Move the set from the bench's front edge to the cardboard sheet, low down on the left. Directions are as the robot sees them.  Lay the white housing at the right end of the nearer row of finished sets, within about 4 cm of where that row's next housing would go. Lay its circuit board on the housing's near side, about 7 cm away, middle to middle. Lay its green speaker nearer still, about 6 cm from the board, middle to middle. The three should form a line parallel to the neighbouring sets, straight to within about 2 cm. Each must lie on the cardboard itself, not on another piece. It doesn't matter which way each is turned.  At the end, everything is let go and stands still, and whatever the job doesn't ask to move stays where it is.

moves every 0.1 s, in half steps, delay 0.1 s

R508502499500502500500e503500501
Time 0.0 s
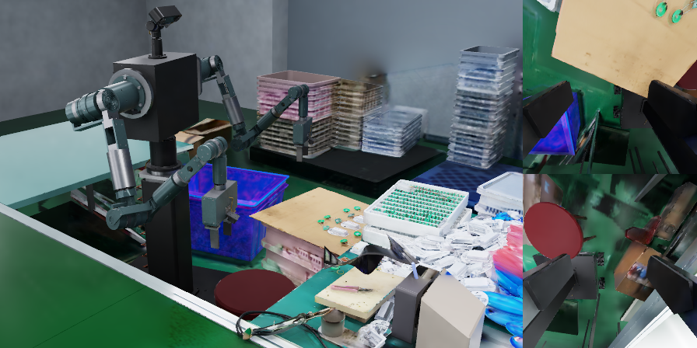C520 R470685613500600500465500406080e409669626 L543686810501600498467499406080e485670836

R535504502496506495500e513496508
R563512505495512491500e524492515
R588518508492518490500e535488519
R613522512489522487500e545482524
R632522518486522484500e553476528
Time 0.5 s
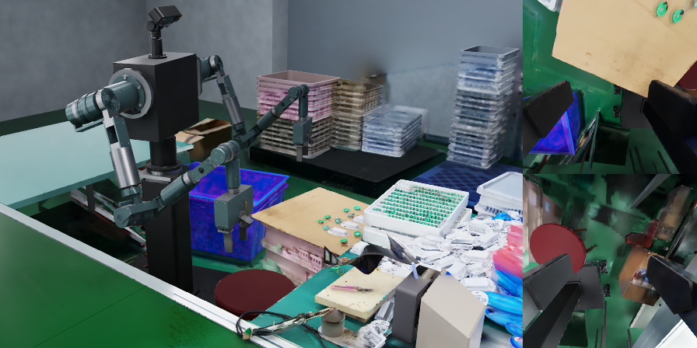C520 R484689613504600494453497412080e414667629 L543686810501600498467499406080e485670836

R643520525481522482500e558472532
R649514531477522478500e560466536
R654506538475518473500e560462536
R655496542474514469500e558458536
R649486548473510467500e556456537
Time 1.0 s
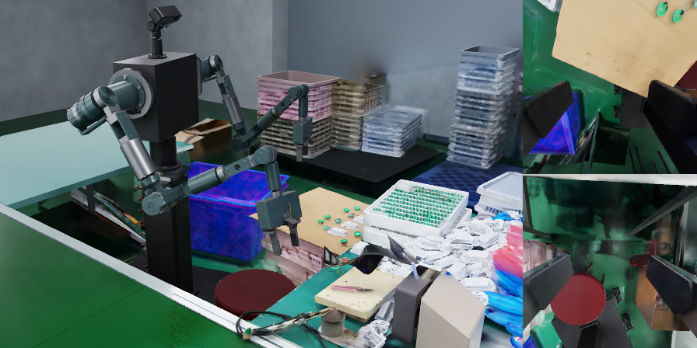C520 R522695618520594472434492425080e428659637 L543686810501600498467499406080e485670836

R645474554473504465500e552454537
R634464558474498463500e546456534
R619458557476494464500e539458531
R600460553480492469500e534462528
R582460549484492474500e528466524
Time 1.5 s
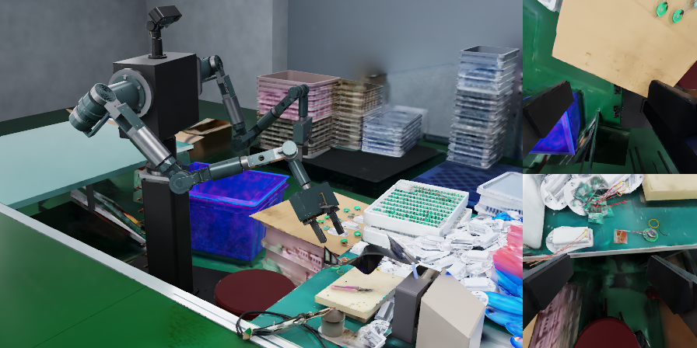C520 R559688631549572450430497428080e441649645 L543686810501600498467499406080e485670836

R559466540489492481500e521474518
R537476527493494488500e512484510
R516486514498498494500e506494504
R507492508
R505494507
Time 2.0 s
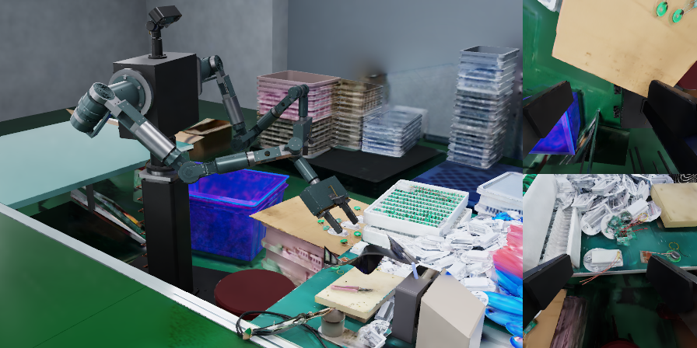C520 R567685635556564448432499427080e444644648 L543686810501600498467499406080e485670836

R505492507
R504492505
R504492505
R504494505
R503498503
hold
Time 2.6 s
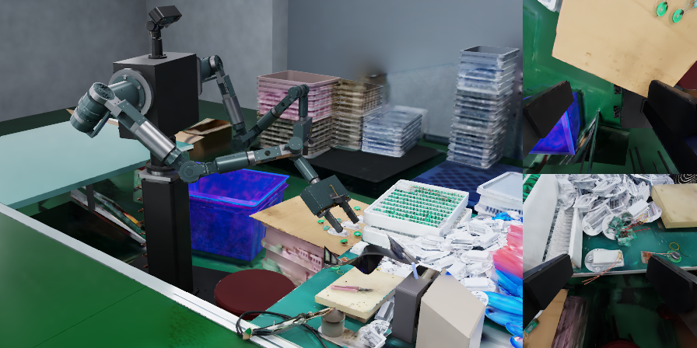C520 R567684636556564448432500427080e444644648 L543686810501600498467499406080e485670836

hold
hold
R507508495500498500490
R513516489500496500490
R514520486
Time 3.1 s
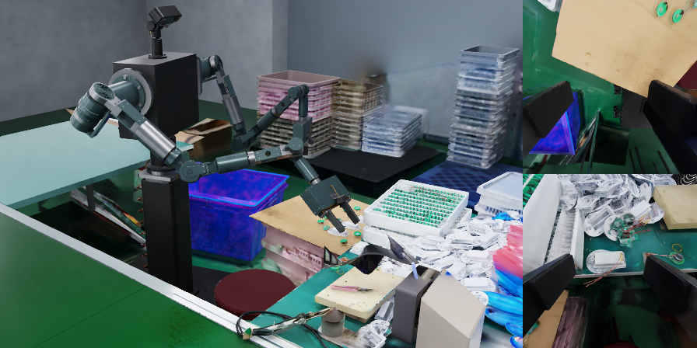C520 R568685636558564448433500426073e445643649 L543686810501600498467499406080e485670836

R514520486
R515520488500498500500
R517518488
R516520486500496500500
R515520488
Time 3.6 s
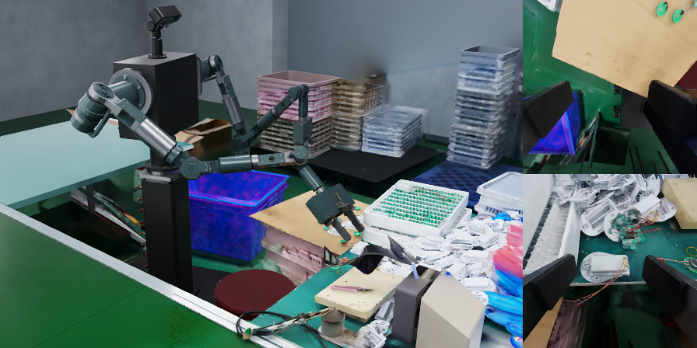C520 R573690632559563450435500424071e447640649 L543686810501600498467499406080e485670836

R514520486
R514518486500498500500e513476495
R512514491e511480496
R508510493
R503510497
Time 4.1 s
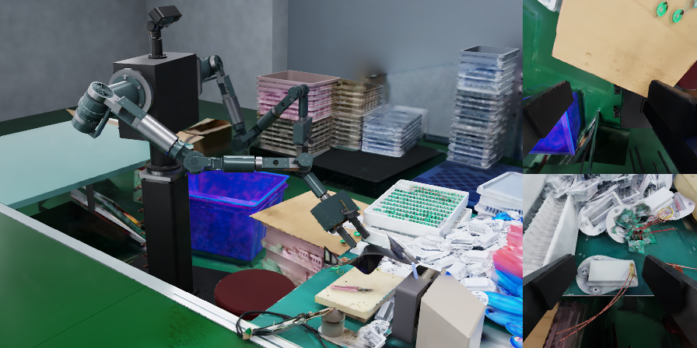C520 R576695629560563451437500423071e449637649 L543686810501600498467499406080e485670836

R502508499
R502504499500500500475
R500502500500500500475
R500500500500500500491
R500500500500500500493
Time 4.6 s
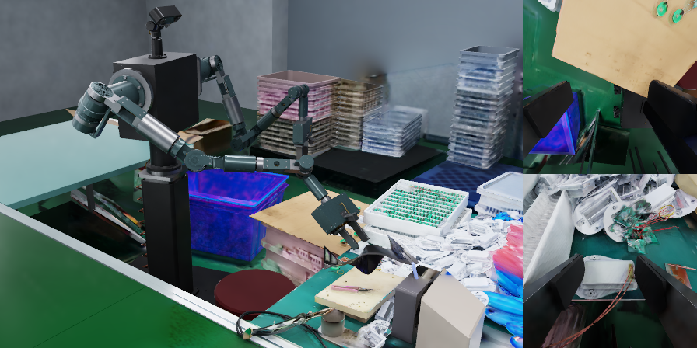C520 R576696629560563451436500423053e449636649 L543686810501600498467499406080e485670836

R500500500500500500493
R500500500500500500493
R500488500
R498478501
R498472501
R498474501
R494476506
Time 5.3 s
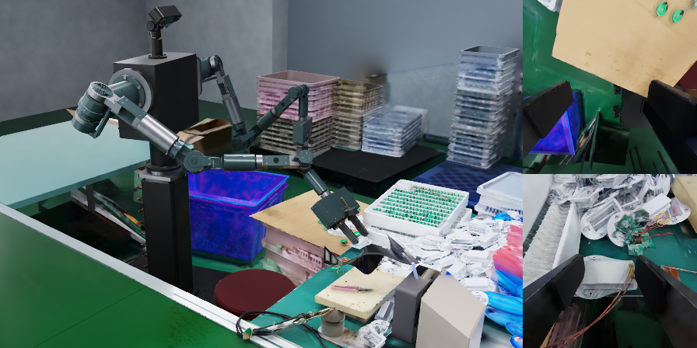C520 R576691630560563451437500423053e448637648 L543686810501600498467499406080e485670836

R487480511
R486482514
R486482514
R486480514e493506481
R487482511e493504481
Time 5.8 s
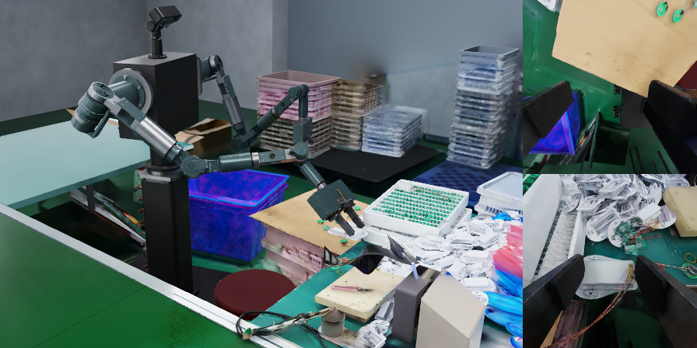C520 R572686634559564451437500423053e446640646 L543686810501600498467499406080e485670836

R487480511
R485480512
R485482512
R485482512
R484482514
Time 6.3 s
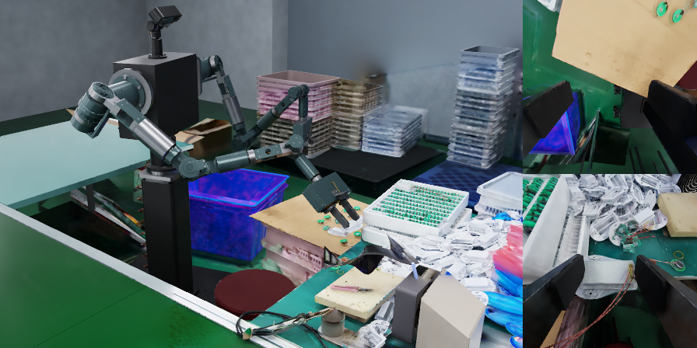C520 R569680637560563451437501423053e445642643 L543686810501600498467499406080e485670836

R485482512
R493490505
hold
hold
hold
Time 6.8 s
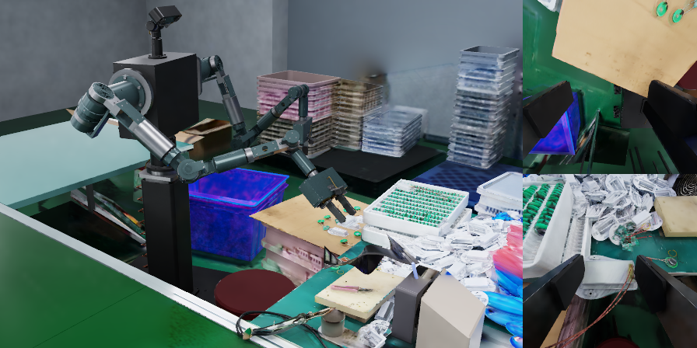C520 R567678638560563451437501423053e443644643 L543686810501600498467499406080e485670836

R502510512499494503490e499502503
R507538544500480506490e494512506
R510572588501464508504e486522514
R505600626500450511490e479532518
R495614655500440511493e474538522
R482616673500436506494e469542526
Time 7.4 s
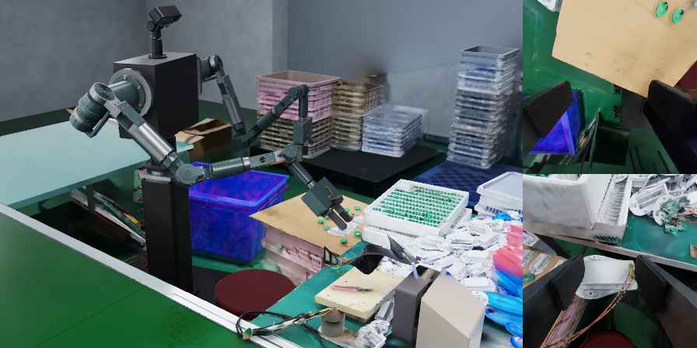C520 R569697663569568475470496405053e440649646 L543686810501600498467499406080e485670836

R469610677503438501493e467542527
R458596673506442498490e467538527
R453578657505450496490e469534526
R453560630504460492490e472528523
R461540597504470492490e476522517
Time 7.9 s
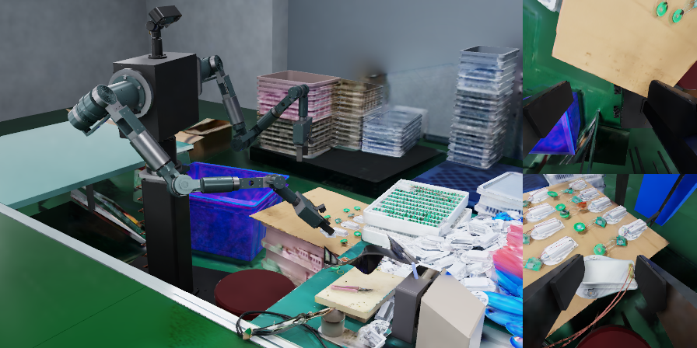C520 R559720706575565515520499402053e432658652 L543686810501600498467499406080e485670836

R475524554503484497490e486512509
R490508520e495504504
R499500504
hold
R500500500500500500504
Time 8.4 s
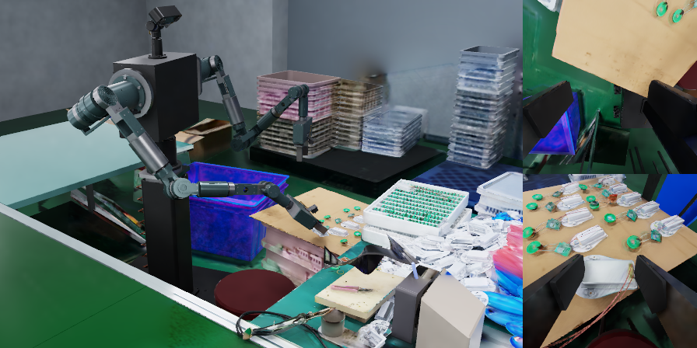C520 R556723713574564521527500404053e430660654 L543686810501600498467499406080e485670836

R500500500500500500490
R500500500500500500493
R505512502500500500494
R510520505500500500493
R513524506
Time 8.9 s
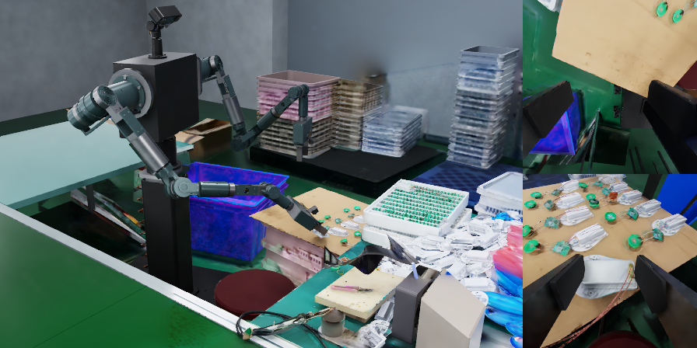C520 R557725713574564521527500404053e431659655 L543686810501600498467499406080e485670836

R515524505
R513522506
R508514505
R506510504
R505510502
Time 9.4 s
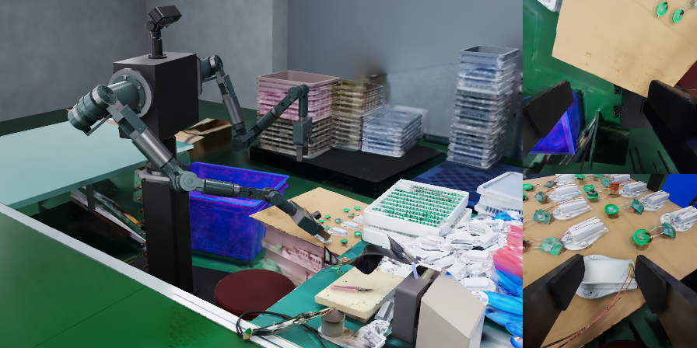C520 R559730715574564521527500404053e434656660 L543686810501600498467499406080e485670836

R503508501
R500506500
R500504500500500500514
R500502500500500500512
hold
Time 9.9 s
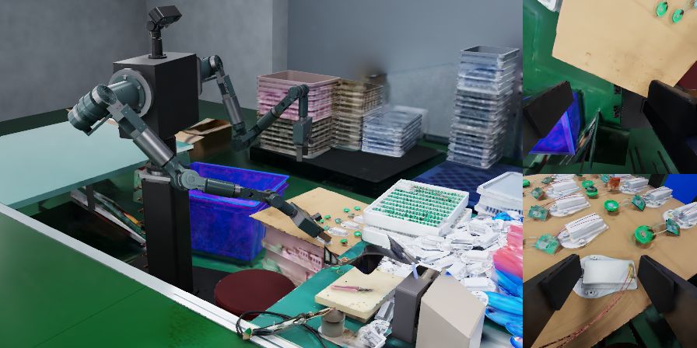C520 R560732715574564521527500404063e435655661 L543686810501600498467499406080e485670836

hold
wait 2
R497488499
R493476498
R493472498
R490476497500500500485
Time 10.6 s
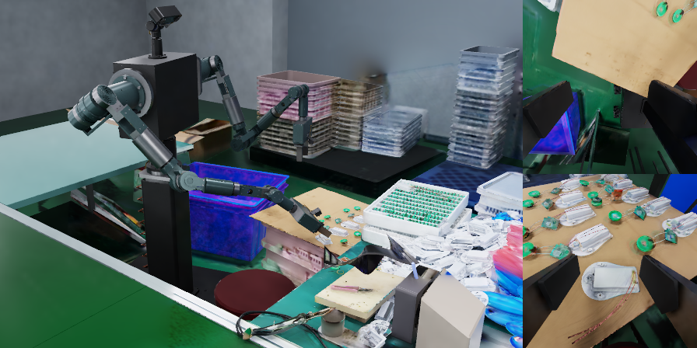C520 R559727716574563522527501404065e434657659 L543686810501600498467499406080e485670836

R487478494500500500485
R488476496499500498495e494506470
R487478494e496502472
R494486496
R499496498
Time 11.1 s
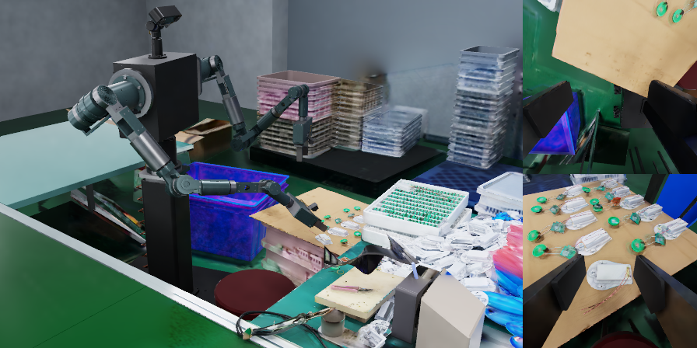C520 R557721716575563522528501404051e432658653 L543686810501600498467499406080e485670836

hold
hold
R503498486501504502500e501498497
R515492452499516504500e504496494
R529480404496530508500e510492492
R539462360497544510500e512488487
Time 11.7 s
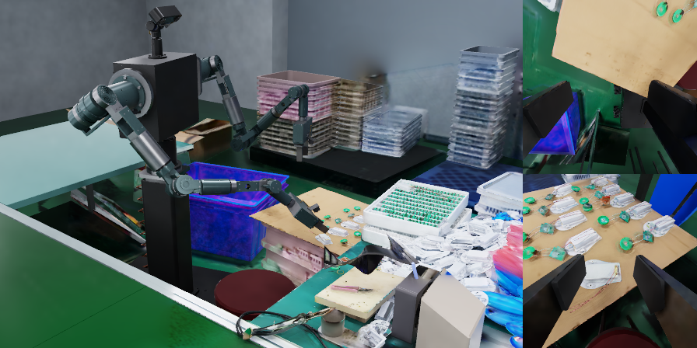C520 R559720705574566512516500401051e433657652 L543686810501600498467499406080e485670836

R537448321497558510500e515484484
R528434294498568507500e517482481
R512420281499574503500e518482479
R493412281499576498500e516482479
R478412297500574494500e515482482
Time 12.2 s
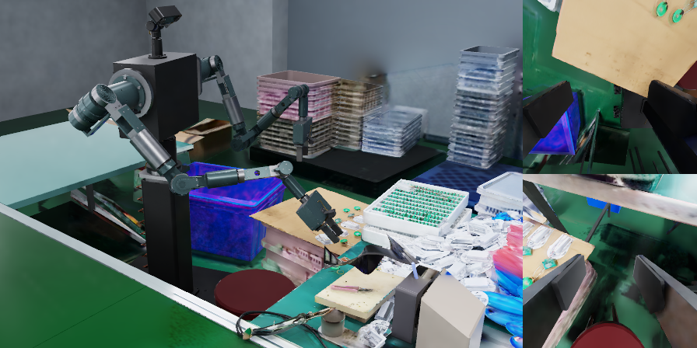C520 R564705656564570470460497408051e436654648 L543686810501600498467499406080e485670836

R466422329500566494500e514482484
R465438374500552494500e510486488
R478460427500530494500e505492492
R492484473501510497500e501498496
R498496494
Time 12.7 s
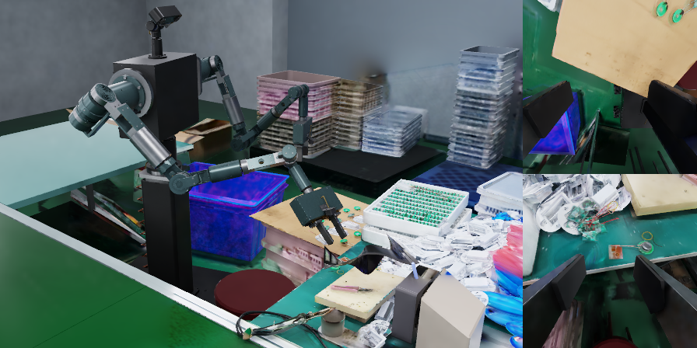C520 R557689622548567444423500436051e439650645 L543686810501600498467499406080e485670836

R500500500
hold
hold
R505508492500500500488
R510514481500498500488
R510516480
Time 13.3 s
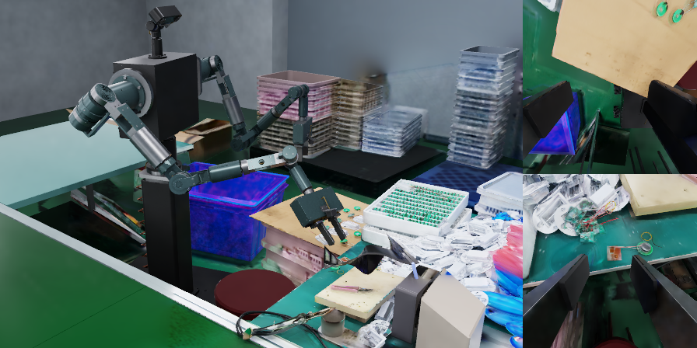C520 R557690621548568444424500435042e439650645 L543686810501600498467499406080e485670836

R510516480498498501500
R507512485
R507512485500498500500
R510516481
R511518479500498500500
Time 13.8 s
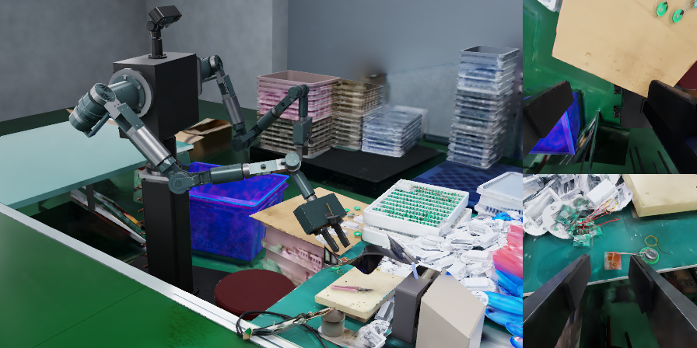C520 R560694617549567445425500434040e440649643 L543686810501600498467499406080e485670836

R511516479
R507512485500498500500
R505510492
R504510492
R502510495
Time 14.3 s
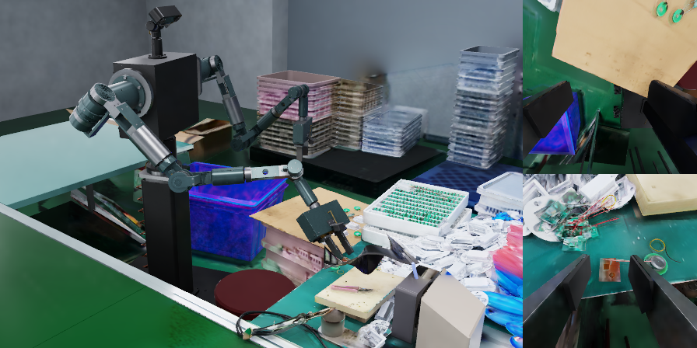C520 R562698613550567445426500433040e441648642 L543686810501600498467499406080e485670836

R503508497
R502504499500500500475
R500502500500500500475
R500500500500500500491
R500500500500500500493
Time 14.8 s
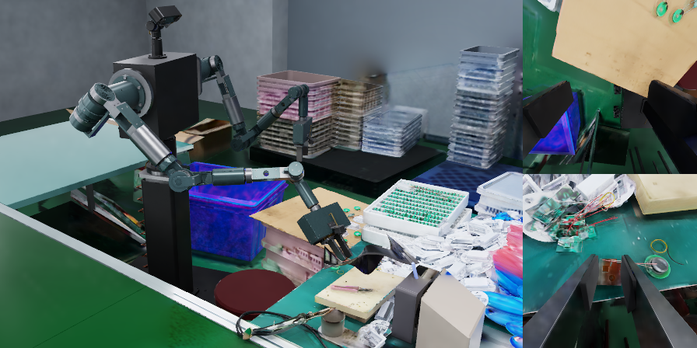C520 R562699611550567445426500433023e441647642 L543686810501600498467499406080e485670836

R500500500500500500493
R500500500500500500493
R499488503
R499476503
R500472500
R498474501
R495474504
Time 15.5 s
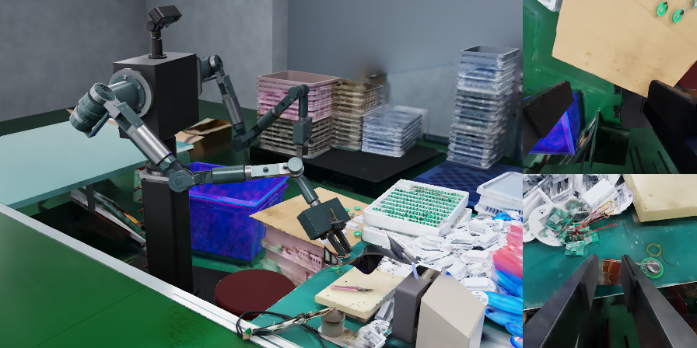C520 R562694612550567445426500433023e441647641 L543686810501600498467499406080e485670836

R492474507
R492474507
R492476507
R492474507
R490474508
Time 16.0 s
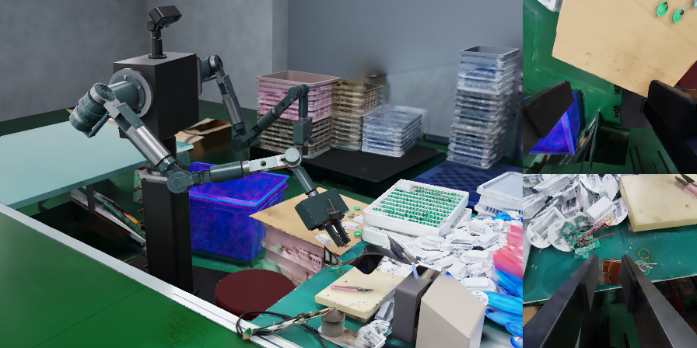C520 R560687614550567445426500433023e440648640 L543686810501600498467499406080e485670836

R493482505
R498494501
hold
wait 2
R504514524499492503490e498504505
R515552588498470507490e490516519
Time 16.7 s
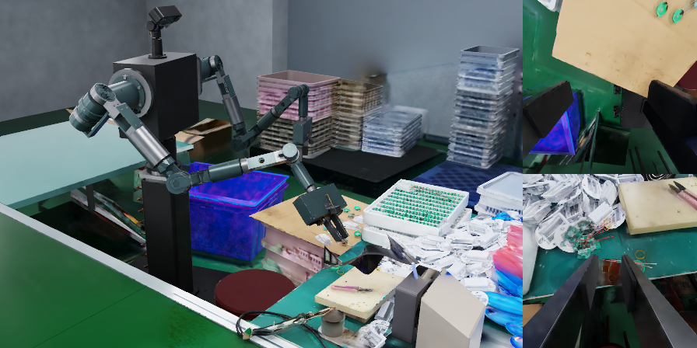C520 R559685615550567446427500432023e439649641 L543686810501600498467499406080e485670836

R522594673500444511490e479532537
R511626749500424511490e470542553
R486636801501414508490e461546563
R454628825501412504490e458544566
R463568692503452501490e476524540
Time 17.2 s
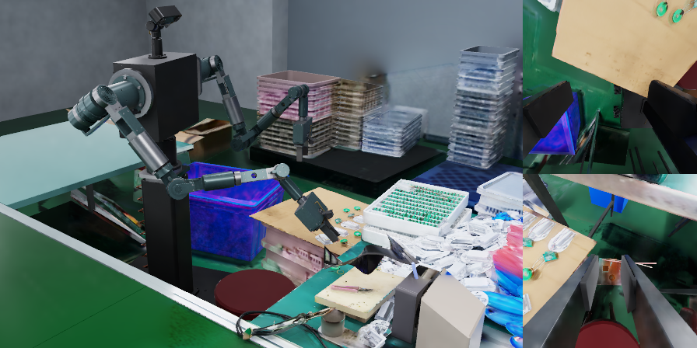C520 R561712672569571483480495402023e432658651 L543686810501600498467499406080e485670836

R450552678504456499490e476522539
R433552731506442494490e466526546
R417548724509446495490e466524546
R447520630505468496490e480514526
R477508547501490497490e493504509
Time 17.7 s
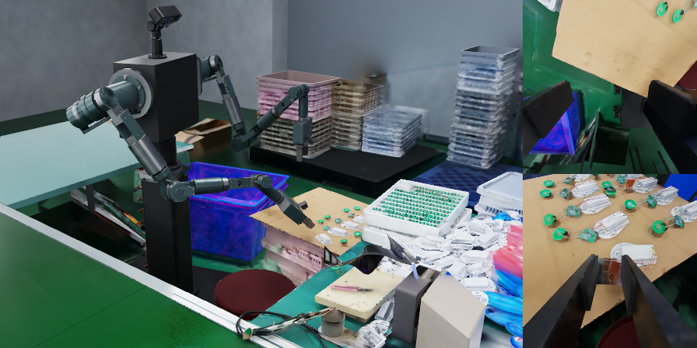C520 R546725727571568520527500404023e425664662 L543686810501600498467499406080e485670836

R495502508
hold
hold
R502500499500500500504
R506510500
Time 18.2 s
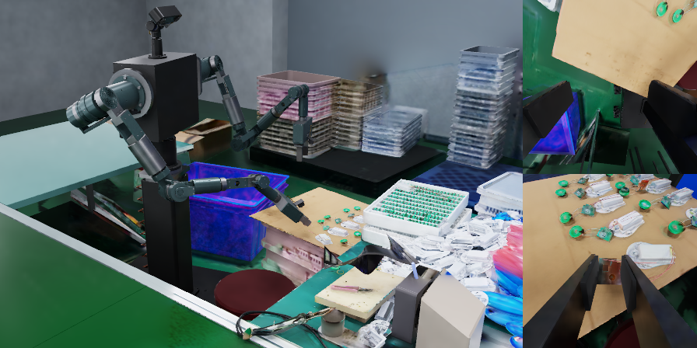C520 R544725730571567522529501404023e424664663 L543686810501600498467499406080e485670836

R510522498500500500490
R512526498
R514524497500500500504
R512520498500500500490
R508514499500500500493
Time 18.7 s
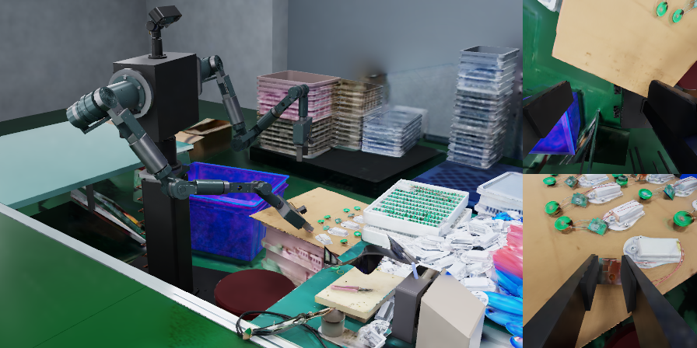C520 R547732728571567521529500404023e426663665 L543686810501600498467499406080e485670836

R505510502500500500494e515488499
R503508501500500500493e513490495
R502506499
R500502500500500500514
R500500500500500500512
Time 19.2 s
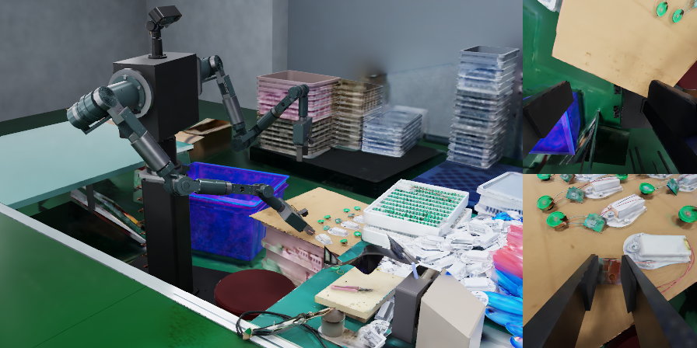C520 R548734728571567521529500404026e429661665 L543686810501600498467499406080e485670836

hold
hold
hold
hold
R496488499500500500512
R490478497500500500512
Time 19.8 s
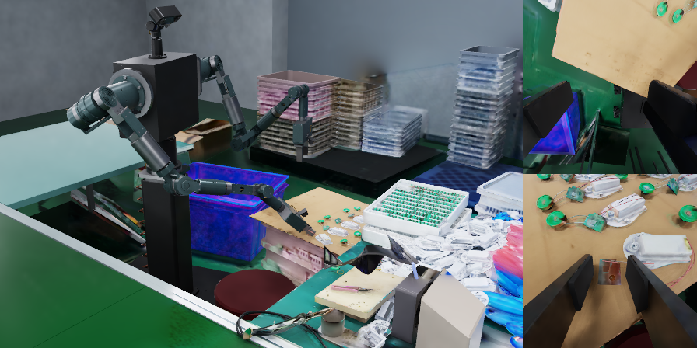C520 R547733729571567521529500404039e428661665 L543686810501600498467499406080e485670836

R490474497
R490474495
R490476495
R490476495
R490476497
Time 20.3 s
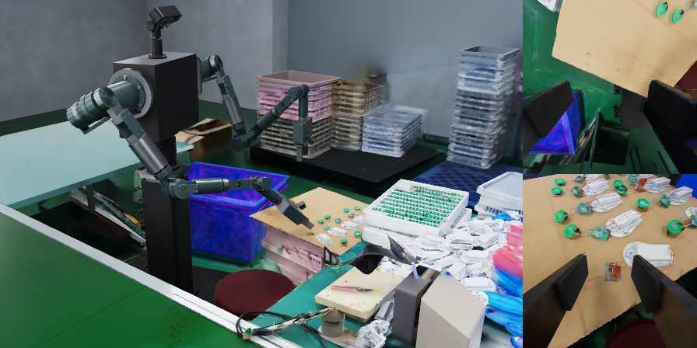C520 R545725729571567522529500404046e426663661 L543686810501600498467499406080e485670836

R495486498e505496485
Re507494491
hold
hold
hold
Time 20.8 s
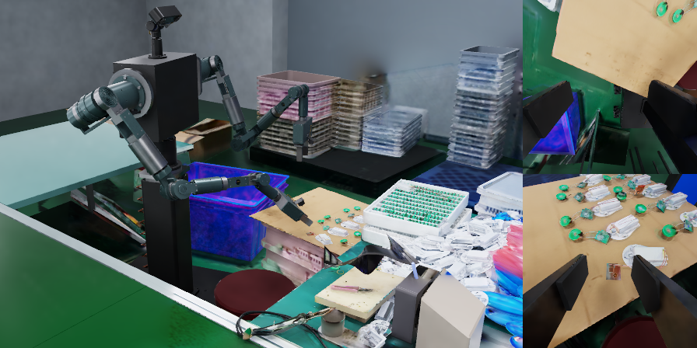C520 R544723729571567522529501404046e426663657 L543686810501600498467499406080e485670836

R505502473501504502500e498500490
R521500399500516506500e495504462
R537490302502530510500e486508426
R542470217502542510500e476506394
R531444163500546506500e467500374
R515458295499526503500e478498423
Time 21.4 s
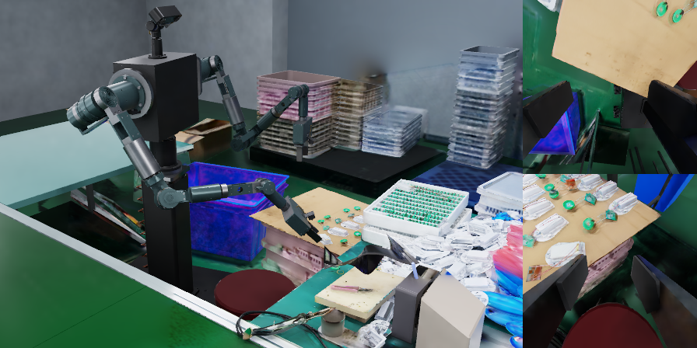C520 R550719683569572506505503400046e423664642 L543686810501600498467499406080e485670836

R503440291498526501500e476490422
R487400228499534498500e464482394
R492424301496524495500e473486425
R480426346496518495500e476484439
R470408334497518497500e472480434
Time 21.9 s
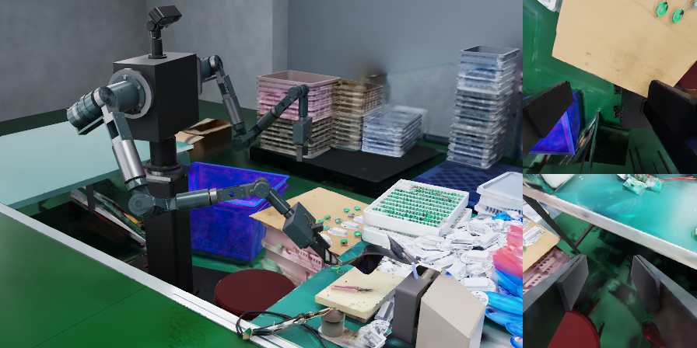C520 R549701627569572489481502402046e416661620 L543686810501600498467499406080e485670836

R477420361494514496500e478482446
R487472445496506499500e489492476
R497494492
hold
hold
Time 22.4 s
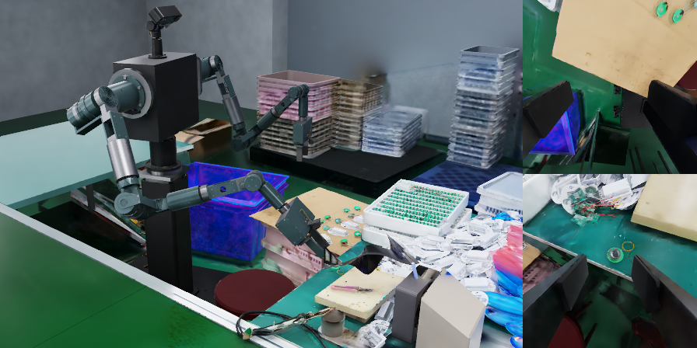C520 R545690606569570481474500404046e413658611 L543686810501600498467499406080e485670836

hold
R509508495
R517516489
R519516489
R519516489
R519516489
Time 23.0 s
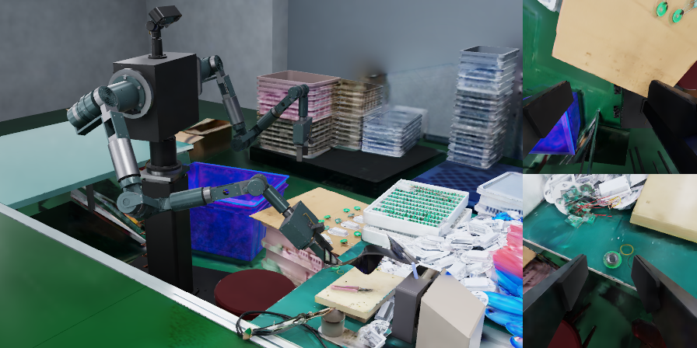C520 R549693604569570481473500404046e415658612 L543686810501600498467499406080e485670836

R520516491
R520516491
R518514491
R512512493
R509510497
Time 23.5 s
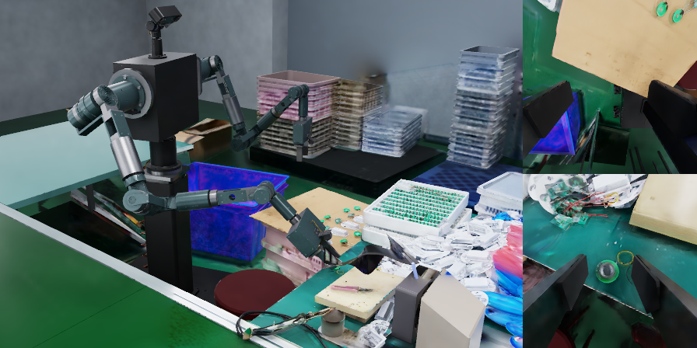C520 R553697601569570481473500404046e418656614 L543686810501600498467499406080e485670836

R504510499
R503508501
R503504501500500500473
R500500500500500500473
R500500500500500500490
